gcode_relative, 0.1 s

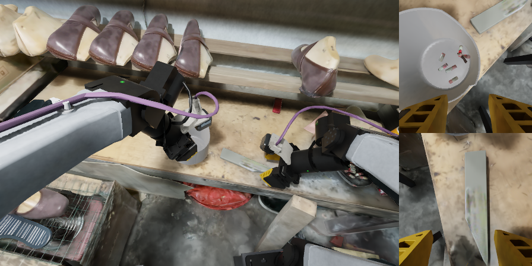R 245 -230 72, 29 51 -81, 86 -50 -1, 61. L 294 6 137, 17 -40 -90, -88 -48 4, 38. Camera 52 8 543, 56 -9 -82, -9 -99 4

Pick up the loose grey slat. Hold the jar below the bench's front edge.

T1 G91 G1 X0.0 Y0.0 Z0.0 A0.0 B0.0 C0.0 S61.2
T2 G91 G1 X0.0 Y-0.1 Z-0.7 A0.2 B0.1 C0.1 S39.2
